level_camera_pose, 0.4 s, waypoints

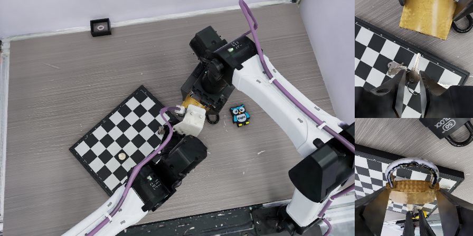R 56 636 219, -15 99 7, 82 16 -55, 66. L 2 637 135, 16 61 78, 94 15 -30, 18. Camera 755, 0 96 27, 100 0 0
R514659305485599507582516445066 L500659284516561578594515470018

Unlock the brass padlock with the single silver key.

R514660305486599506581515444026 L501658283516561578594514469000
